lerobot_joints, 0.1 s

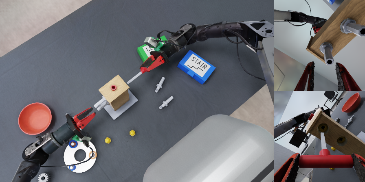R joints 11 133 -98 -90 55 115, 436 -161 172, -1 100 -1, 56 0 -83, 63. L joints -11 137 -94 90 -47 83, 432 108 175, 1 -100 0, 77 1 -63, 32. Camera 222 61 919, 21 -17 -96, -63 -77 0
{"right_j1.pos": 11.2, "right_j2.pos": 133.0, "right_j3.pos": -97.7, "right_j4.pos": -90.4, "right_j5.pos": 54.6, "right_j6.pos": 115.3, "right_grip.pos": 64, "left_j1.pos": -10.7, "left_j2.pos": 136.6, "left_j3.pos": -94.1, "left_j4.pos": 89.9, "left_j5.pos": -47.0, "left_j6.pos": 82.6, "left_grip.pos": 32}

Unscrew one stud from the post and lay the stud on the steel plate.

{"right_j1.pos": 11.2, "right_j2.pos": 133.0, "right_j3.pos": -97.7, "right_j4.pos": -90.4, "right_j5.pos": 54.6, "right_j6.pos": 115.3, "right_grip.pos": 48, "left_j1.pos": -11.2, "left_j2.pos": 139.2, "left_j3.pos": -95.2, "left_j4.pos": 89.7, "left_j5.pos": -44.9, "left_j6.pos": 91.1, "left_grip.pos": 32}
